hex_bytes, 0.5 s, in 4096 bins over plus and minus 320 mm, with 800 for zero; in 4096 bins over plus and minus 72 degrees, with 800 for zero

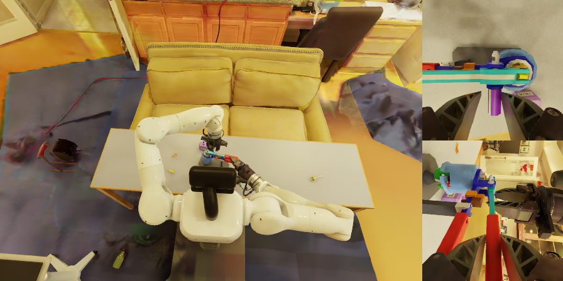R 117 1110 506, -64 12 76, -13 -99 4, 15. L 13 1120 570, -1 100 -7, -95 1 31, 26. Camera 1500, 0 87 49, 100 0 0

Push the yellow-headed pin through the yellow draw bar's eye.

800800800800800800FFF91097B7277967B95677FF
